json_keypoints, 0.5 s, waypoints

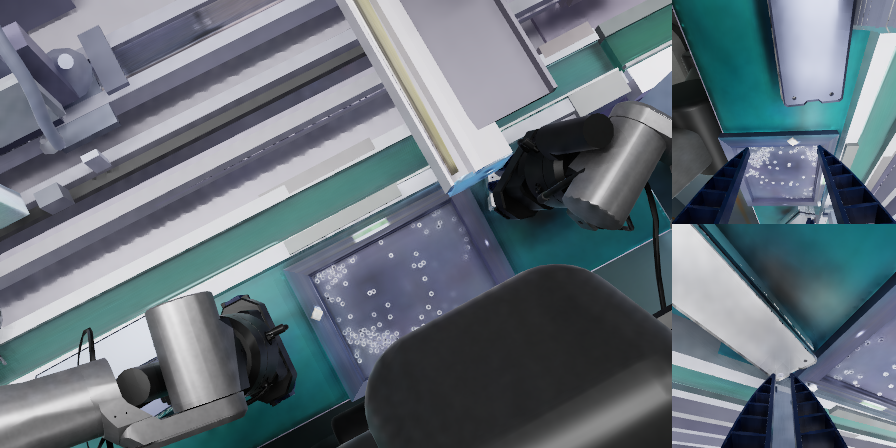R 260 -260 46, 23 14 -96, -51 86 0, 14. L 201 101 95, 0 -21 -98, 100 0 0, 68. Camera 146 45 1145, 14 -8 -99, -47 -88 0
{"right": {"points": [232.2, -276.0, 161.5, 268.9, -274.6, 46.0, 251.6, -245.0, 45.9]}, "left": {"points": [201.0, 125.5, 212.3, 244.8, 100.7, 94.9, 156.8, 100.9, 94.9]}}

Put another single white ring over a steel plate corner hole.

{"right": {"points": [167.1, -176.2, 166.5, 195.7, -179.1, 48.7, 178.6, -149.3, 48.8]}, "left": {"points": [200.9, 125.4, 212.3, 245.0, 100.7, 94.9, 156.6, 100.9, 94.9]}}
